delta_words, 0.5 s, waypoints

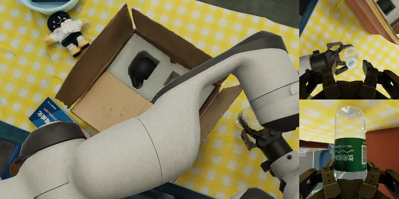R 322 992 151, -43 31 85, -89 0 -45, 56. L 303 811 140, -3 100 -2, -24 1 97, 55. Camera 1102, 0 98 20, 100 0 0

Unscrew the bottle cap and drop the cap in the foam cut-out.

R close 40 L right 15 down 5 away 10 tipaway 1 cw 2 tipright 1 open 1
